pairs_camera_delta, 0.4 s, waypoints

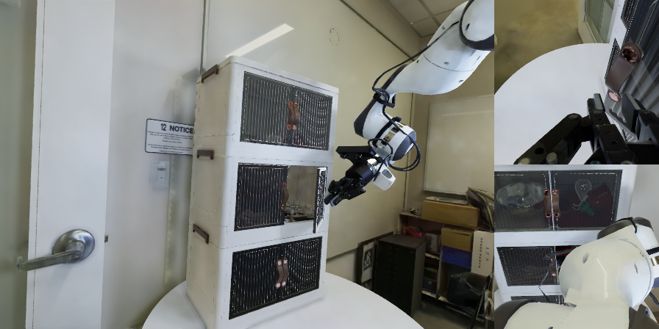R 261 116 745, -76 58 -29, -39 -5 92, 26. Camera 536, 6 -100 -3

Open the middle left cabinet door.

position x=+28 y=-22 z=+3 rotation rx=-0.4 ry=+9.4 rz=+0.1 grip=+1
